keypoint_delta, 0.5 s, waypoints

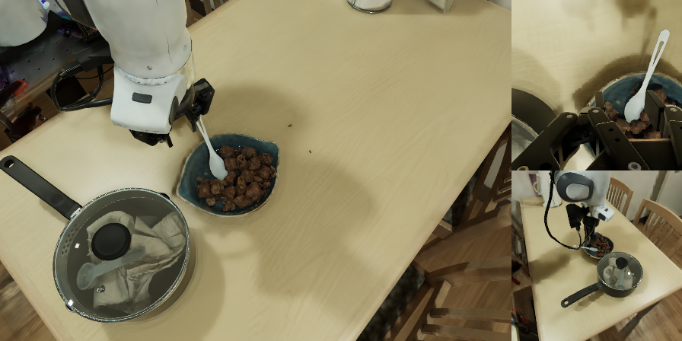R -128 471 317, -8 99 14, 79 -2 61, 44. Camera 599, 1 89 46, 100 -1 0

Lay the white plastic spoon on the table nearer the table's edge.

R520556570492495528499499499
